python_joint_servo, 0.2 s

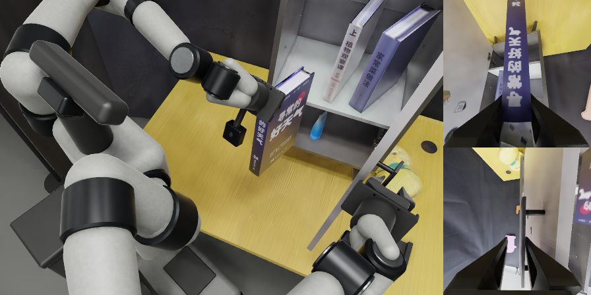R joints -117 118 -113 -119 -100 -11 10, 308 -396 523, 94 6 -35, -7 100 0, 32. L joints -90 33 -75 -138 -47 13 -86, 342 -104 494, 69 -5 -72, 2 100 -5, 35. Camera -106 -365 1064, 41 38 -83, 69 -73 1
right.servo_j([-2.051, 2.054, -1.968, -2.070, -1.746, -0.192, 0.170])
right.gripper.move(0.032)
left.servo_j([-1.569, 0.573, -1.303, -2.413, -0.826, 0.218, -1.497])
left.gripper.move(0.035)

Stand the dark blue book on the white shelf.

left.servo_j([-1.559, 0.622, -1.186, -2.433, -0.863, 0.076, -1.545])
left.gripper.move(0.000)
